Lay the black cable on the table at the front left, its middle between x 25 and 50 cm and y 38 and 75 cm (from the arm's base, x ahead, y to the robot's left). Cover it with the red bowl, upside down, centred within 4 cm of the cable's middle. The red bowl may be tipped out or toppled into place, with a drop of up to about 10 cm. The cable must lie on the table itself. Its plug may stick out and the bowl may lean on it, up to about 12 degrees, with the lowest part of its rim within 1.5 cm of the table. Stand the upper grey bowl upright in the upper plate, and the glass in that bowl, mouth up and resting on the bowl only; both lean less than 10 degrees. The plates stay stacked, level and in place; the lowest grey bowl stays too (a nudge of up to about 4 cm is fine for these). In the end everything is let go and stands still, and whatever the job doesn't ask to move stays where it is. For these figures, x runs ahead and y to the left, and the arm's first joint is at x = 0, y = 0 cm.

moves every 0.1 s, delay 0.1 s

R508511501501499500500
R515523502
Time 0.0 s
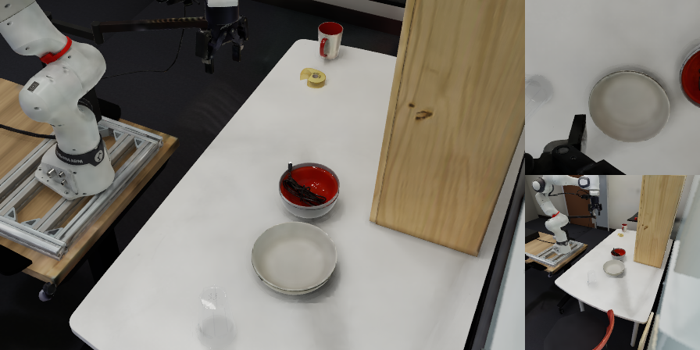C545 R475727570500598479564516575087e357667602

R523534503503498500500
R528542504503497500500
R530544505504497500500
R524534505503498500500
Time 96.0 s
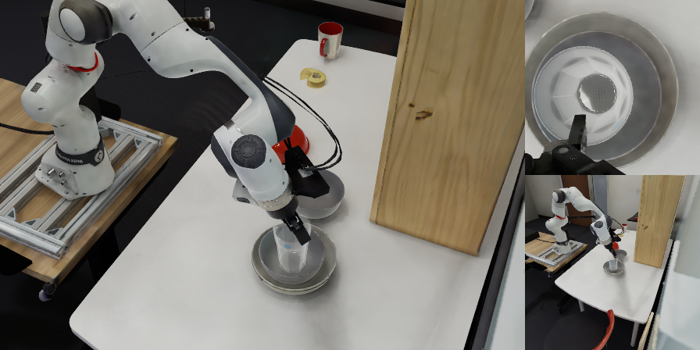C545 R518793506530593523545508411087e418679561

hold
hold
hold
hold
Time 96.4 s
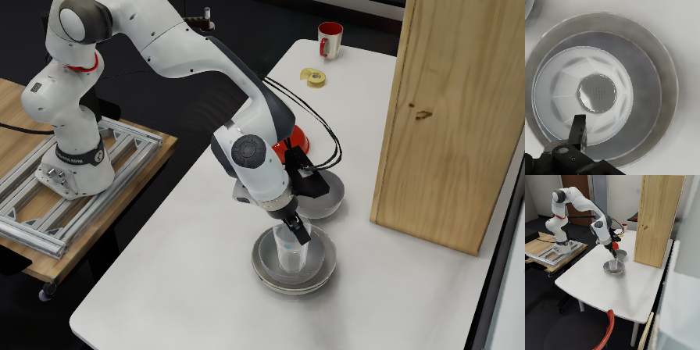C545 R518793506530593523545508411087e418679561

hold
hold
hold
hold
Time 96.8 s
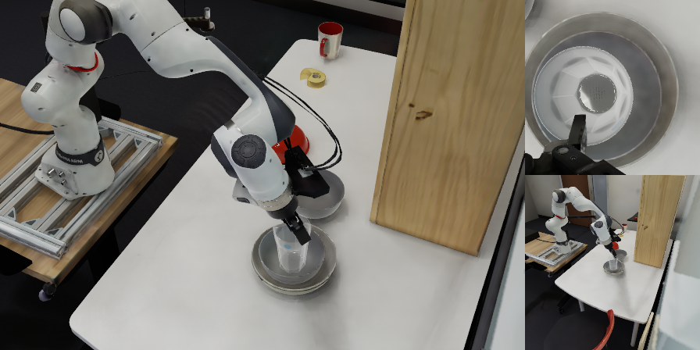C545 R518793506530593523545508411087e418679561

done
